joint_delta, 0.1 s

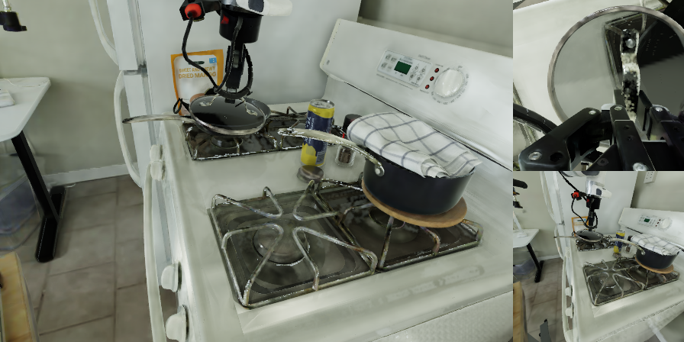R joints -11 9 24 -106 4 113 47, 571 149 156, -7 12 -99, 58 82 6, 16. Camera 229 -367 366, 54 65 -54, 79 -61 5

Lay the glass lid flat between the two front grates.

R484451497436507522432484
